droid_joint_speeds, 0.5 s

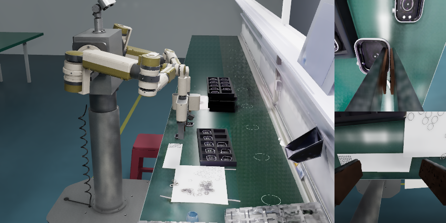R joints -7 66 -104 -96 -89 -100, 413 -160 150, 0 0 -100, 0 -100 0, 84. L joints 19 62 -103 -71 85 15, 413 186 60, 0 0 -100, -100 2 0, 3. Camera 516 -1839 869, -10 93 -34, 99 10 0

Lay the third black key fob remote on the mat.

[0.00, 0.00, 0.00, 0.00, 0.00, 0.00, 0.00, 0.06, -0.13, -0.31, 0.06, 0.04, -0.20, 1.00]
